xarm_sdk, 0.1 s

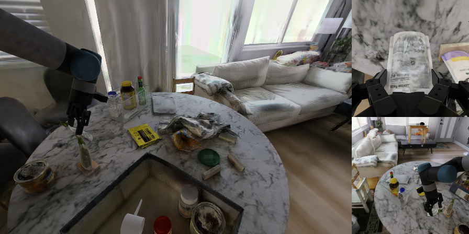R 383 132 104, -50 -1 -86, -7 -100 5, 72. Camera 213 -466 494, 69 46 -56, 57 -82 2
arm.set_servo_cartesian([382.8, 132.2, 104.1, 176.8, 30.0, -5.7])
arm.set_gripper_position(721)

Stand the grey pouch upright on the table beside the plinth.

arm.set_servo_cartesian([350.0, 137.5, 106.7, 178.5, 46.6, -2.6])
arm.set_gripper_position(326)
